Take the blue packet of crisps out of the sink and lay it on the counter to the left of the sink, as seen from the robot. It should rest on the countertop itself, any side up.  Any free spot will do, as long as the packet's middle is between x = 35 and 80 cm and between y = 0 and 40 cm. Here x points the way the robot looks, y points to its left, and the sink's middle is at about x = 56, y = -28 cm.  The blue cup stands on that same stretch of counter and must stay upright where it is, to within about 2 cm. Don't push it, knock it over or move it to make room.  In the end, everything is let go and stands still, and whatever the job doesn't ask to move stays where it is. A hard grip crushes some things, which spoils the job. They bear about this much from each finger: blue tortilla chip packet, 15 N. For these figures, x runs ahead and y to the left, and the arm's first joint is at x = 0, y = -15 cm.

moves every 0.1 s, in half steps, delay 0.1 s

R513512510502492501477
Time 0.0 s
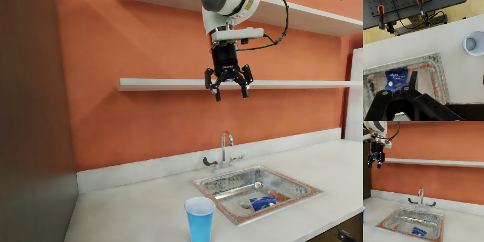C507 R539503383512597478402508482087e600431301

R523524520500486503477
R540544533502476504479
R553556546502468504490
R558558546502468504500
R558562546502466507500
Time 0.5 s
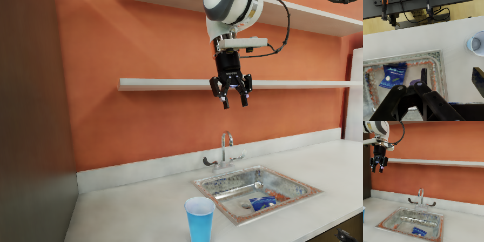C507 R545510388513597480405506470063e601431301

R558564546502464507500
R556564545504464505500
R557566544504464505500
R556568545504462505500
R554566541504464505500
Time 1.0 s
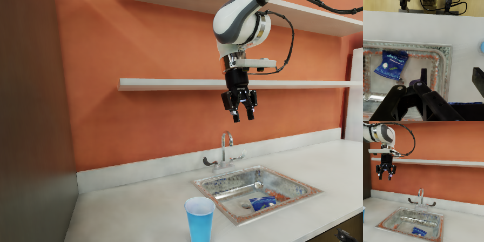C507 R553521395513598483412503452064e602431303

R554568541504462505500
R553570543504462505500
R553572543502462507500
R553576543502462507500
R553578543504460505500
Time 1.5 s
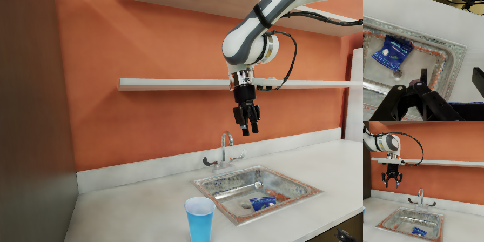C507 R563535403512598487427500432064e602431307

R551574542504462505500
R548574539504462505500
R548574539504462505500
R546572538504464505500
R546576538504462505500
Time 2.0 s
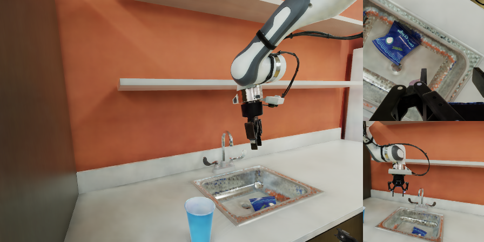C507 R571549409510599491442498419064e601432313

R546578538504462505500
R545576537504462505500
R542578537504462505500
R542580537504462505500
R540582536504462505500
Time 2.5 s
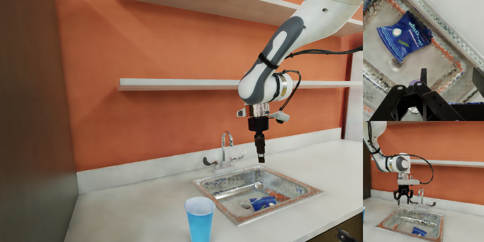C507 R579565416508600495464498407064e599434323

R540586536502462507500
R539588535502462507500
R533584533502464507500
R530586533502464507500
R529586532501464508500
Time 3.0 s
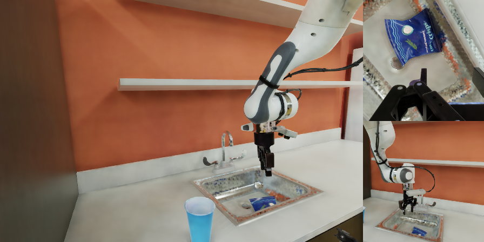C507 R586581421506600498487498401064e597438335

R526584532501466508500
R523580533501468508500
R517574533502472507500
R510564533502476507500
R507554530502480507500
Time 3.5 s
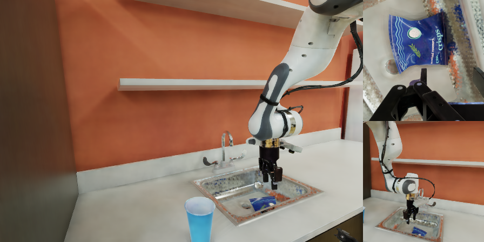C507 R591595423504600499505498400064e597444345

R504544528502484507500
R502526524502490504500
R501520521502492504500
R500516520502494504500
R500518520502494504500
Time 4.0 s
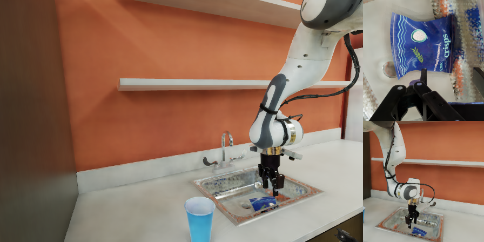C507 R592602425502600499513499401064e598449352

R501520518502494504500
R501520518502494504500
R501520518502494504500
R501516518502494504500
R499510517502496504500
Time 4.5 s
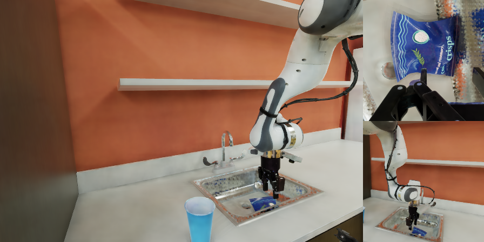C507 R592605426502600499516499401064e598450354

R499506517
R499502514
R499500514
R497500513
R497500513
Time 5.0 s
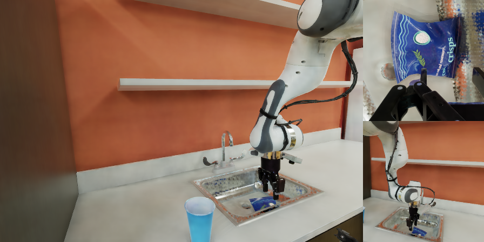C507 R593606426501600499517499401064e599451355

R499500512
R500500507
R499500504
hold
hold
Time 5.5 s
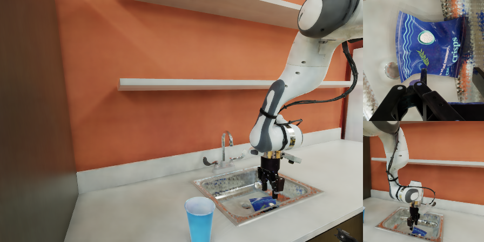C507 R593606428500600500517500402064e599452356

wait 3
R503518500500504500500
R502534501500508500500
R503554502500510500500
R503562502500510500500
R502562504500510500500
R501546506500508500500
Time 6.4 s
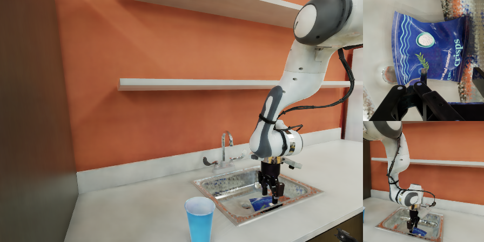C507 R593614428499600500515500401064e599456360

R500538507501508498500
R498528506501506498500
R498524506500506500500
R498522503
R498518503
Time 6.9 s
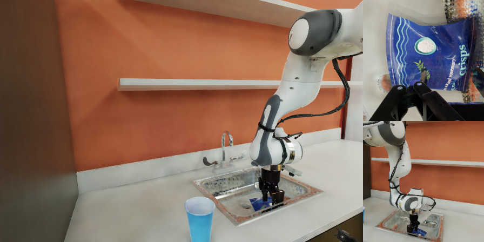C507 R593619428499600500514500401064e599460364

R498518503
R499518502
R499516502
R499512502
R498508503
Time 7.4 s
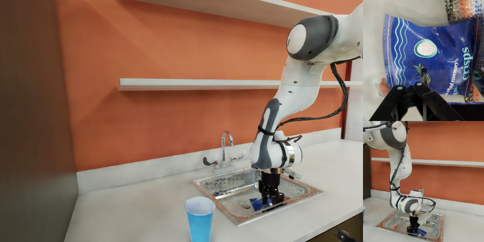C507 R593623428499600500514500401064e599463366

R498502503
hold
hold
hold
hold
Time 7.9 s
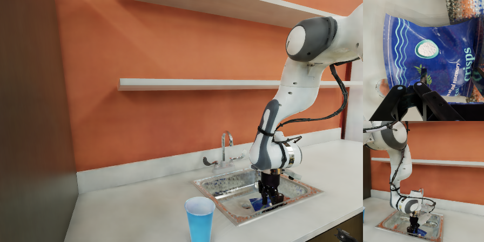C507 R593623428499600500513500401064e599463367

hold
hold
hold
hold
R501500498500500497479
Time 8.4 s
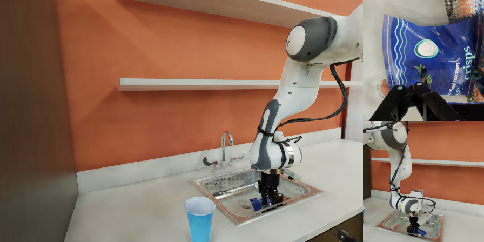C507 R593623428499600500511500401064e599463367

R501500498500500497479
R501500498501500498482
R501500498500498500493
hold
hold
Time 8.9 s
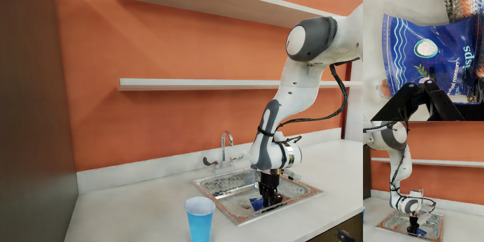C507 R592623429500600500511500401044e599462366

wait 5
R502484501
R499466504
R496434512
R493402520
R493412512
R495432504
R496460492
R497480485
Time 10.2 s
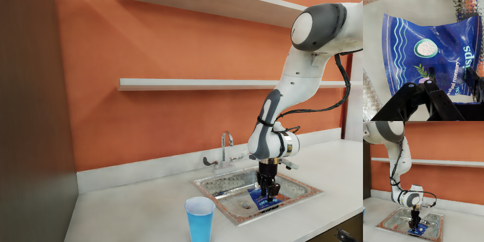C507 R592613433499600502512502401044e599458362

R497488485
R496492489
R496494495
R498494499
hold
